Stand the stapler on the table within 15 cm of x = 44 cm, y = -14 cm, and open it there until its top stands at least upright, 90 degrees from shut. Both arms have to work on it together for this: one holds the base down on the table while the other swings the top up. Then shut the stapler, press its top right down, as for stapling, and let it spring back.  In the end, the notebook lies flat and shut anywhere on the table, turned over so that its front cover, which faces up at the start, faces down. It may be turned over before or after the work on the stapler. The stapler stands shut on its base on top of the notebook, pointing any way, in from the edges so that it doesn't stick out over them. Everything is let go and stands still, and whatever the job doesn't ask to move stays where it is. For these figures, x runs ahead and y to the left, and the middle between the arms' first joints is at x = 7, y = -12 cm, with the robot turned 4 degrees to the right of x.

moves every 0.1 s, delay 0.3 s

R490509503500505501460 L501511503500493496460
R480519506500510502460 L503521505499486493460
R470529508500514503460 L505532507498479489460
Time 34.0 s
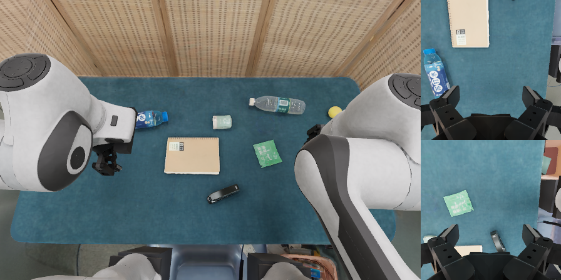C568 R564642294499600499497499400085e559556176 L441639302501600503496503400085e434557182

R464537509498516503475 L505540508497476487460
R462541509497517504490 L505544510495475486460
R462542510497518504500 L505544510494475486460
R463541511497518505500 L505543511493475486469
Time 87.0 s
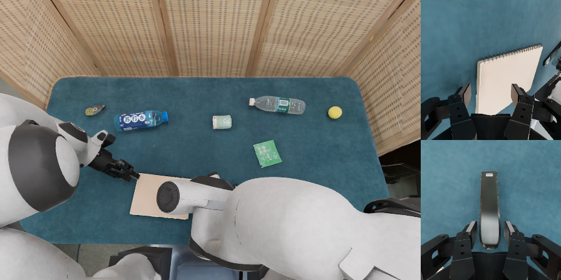C568 R506707283535593513537499407032e543554237 L429707299564570468574433499056e430563266

R501498499500500500473
R501498499
R501498499
R501498499
R501498499
R501493499 L501488501505503497509
R501489499 L503476501511508493509
R505478504500504500490 L511467500517511489509
R509467509500509500490 L519462497520513487500
R518467517501514500490 L529467495522514486500
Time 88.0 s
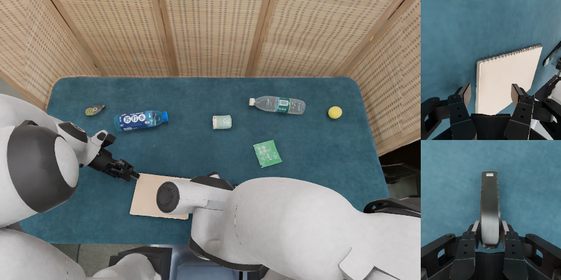C568 R505706283534593513537499407027e543554237 L429707300564571469574432497060e430562264

R525472525501518499490 L536475494523514485500
R530483529501521499490 L542485495523514485500
R531493530499522499490 L544494496523514486500
R527508527498521499490 L543502497523513487500
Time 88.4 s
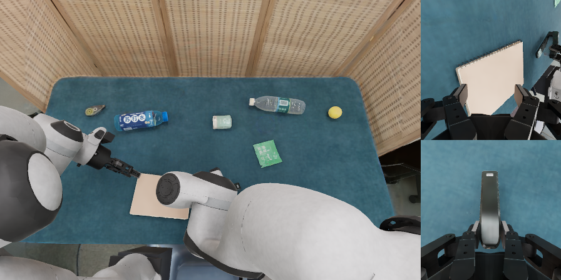C568 R507701286534593510529500404027e545553233 L434698300567569474565428476064e429558257

R521520523498520499490 L542505498524513488500
R511526513498515499490 L541506499524512489500
R503528507498510499490 L541506499524512490500
R498524504498506499490 L541505500525512490500
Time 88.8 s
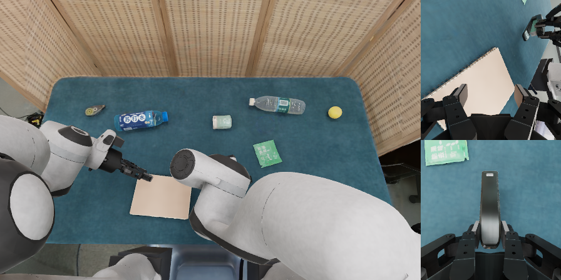C568 R516698295536593505511501401027e547552233 L447696299574564479549428452064e431555252

R496519504499503499490 L542505500525512491500
R497513505 L542505500525512491500
R498509506 L542506500525512491500
R498506506 L542506500526511492500
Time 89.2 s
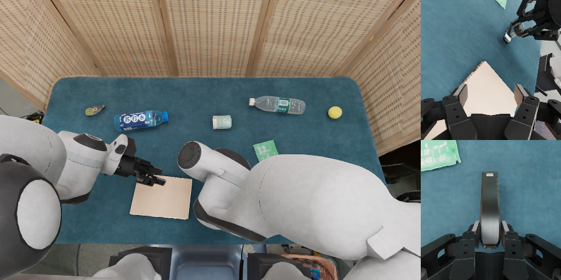C568 R519704296537593500502499400027e547554240 L459697298579560485535437431064e433555252

R499505506 L542508500526511492500
R499505506 L542509500526511493500
R499505505 L542511500525511493500
R499505504 L542513501525511493500
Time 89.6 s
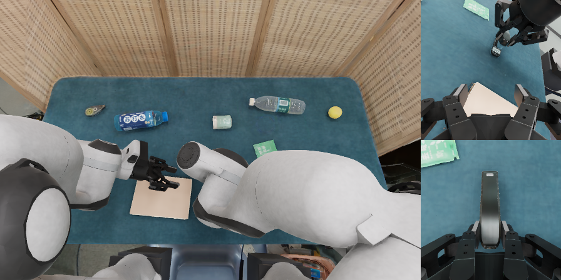C568 R518705296537593499502498400027e546556242 L472698298583555491521454414064e435555253

R499504503 L542516501526511493500
R500503502 L544520501525510494500
L545523501523509494500
L546527502516507496500
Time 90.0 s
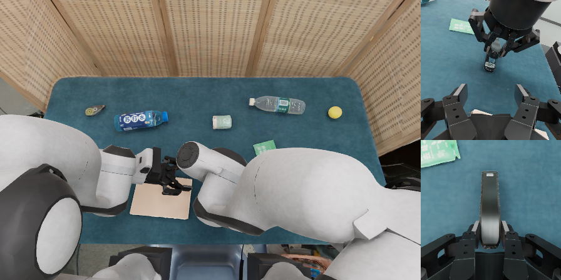C568 R518706297537593500501499400027e546556243 L484698297586551496509477403064e438556254

L545530503509504497500
L542530507505503498500
L536528509503502499500
L531526509503502499500
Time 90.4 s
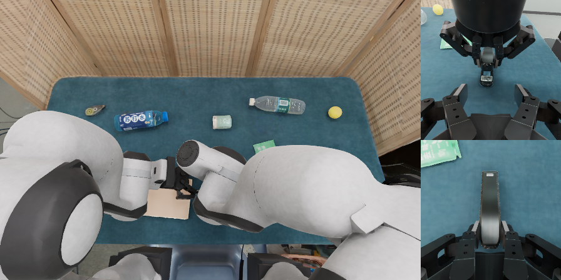C568 R518706298537593499500499400027e546556244 L496702295589546500502496400064e443559259

L526524509
L523522509
L517518508
L516516508502500500492
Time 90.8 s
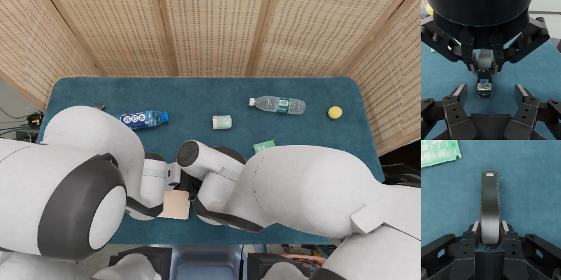C568 R518706298537593499501499400027e546556244 L506707295589546499500498400064e447563264

L515515508502500500492
L516514508503500499492
L517514507
L517515507503501499493
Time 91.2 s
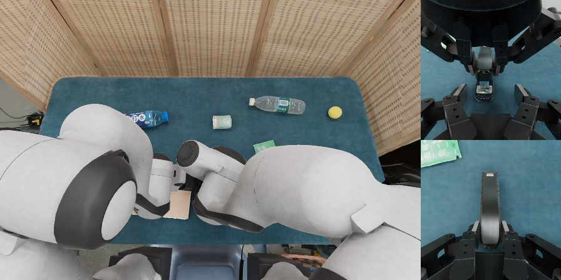C568 R518706298537593500501499400027e546556244 L509709295589546499500497400061e449565267

L516515506502501499494
L514514507502501500494
L512513507
L510512507
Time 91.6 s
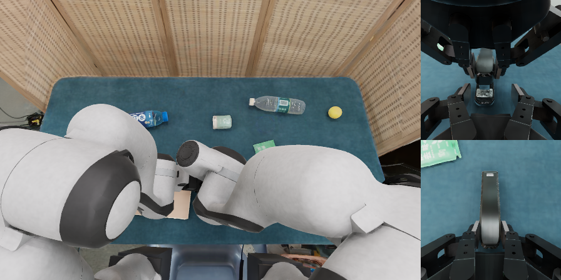C568 R518706297537593499500499400027e546556244 L512710295589546499500498400053e450566268

L509510507
L508510507
L508510507
L508510505
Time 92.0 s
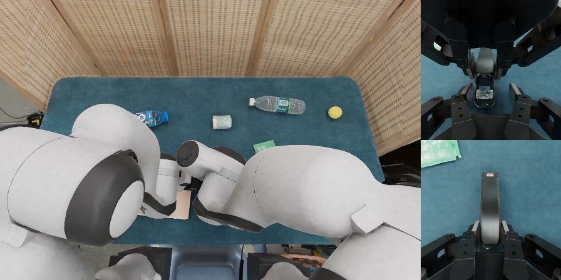C568 R518706297537593499501499400027e546556244 L513711295589546499500498400050e451567269

L506508503
L503505502
hold
L499498501
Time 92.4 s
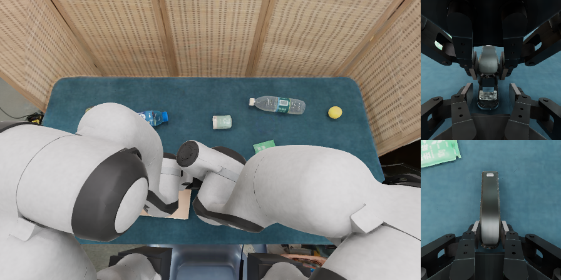C568 R518707297537593499501499400027e546556244 L514713297589546499500499400050e452568270

L498498500
L498498500
L498498500
L498498500
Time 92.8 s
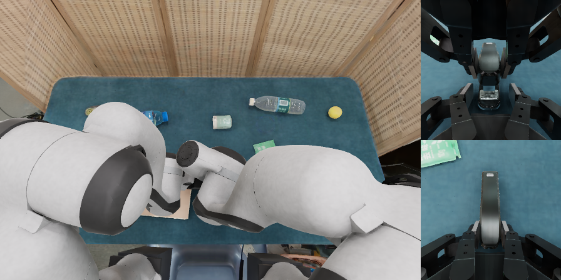C568 R518707297537593499501499400027e546556245 L515714297589546499499499400050e453570271

L498498500
L498498500
L498498500
L498498500
L498498501
L498499502
L498500502500499499460
L498500502500499499460
L499500502500500499460
L500501498500501500465
L501502498500501500471
L501502498500501500471
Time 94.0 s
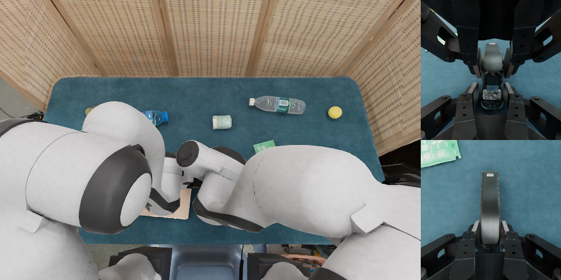C568 R518706297537593499501499400027e546557245 L515714298589545500501500400032e453570272

L501502498500501500471
L501502498
L500503498
L501505498500501501490
R499498498500501503490 L500506498
R499496498500501506490 L500508498500501502490
R500493498500501511490 L500509498
R501490498500501515490 L500510498500501503490
R503486498500500519490 L500510498500501503490
R505482498501500520490 L500510498500501503490
